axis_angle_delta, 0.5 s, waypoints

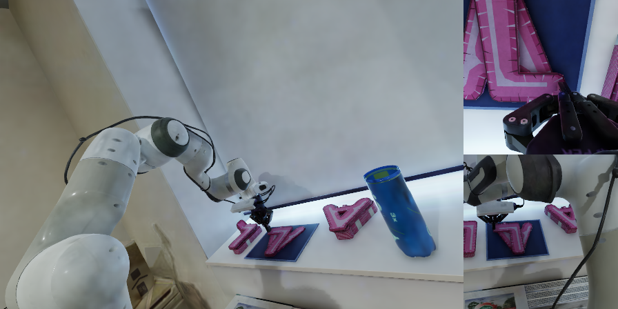R 635 283 28, 0 1 -100, -12 99 1, 1. Camera 39 -464 421, 63 78 -2, 69 -57 -45

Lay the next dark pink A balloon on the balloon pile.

position: 0.1 0.4 2.6; rotation: -0.94 -0.05 -0.35 0.9; gripper: 0.0
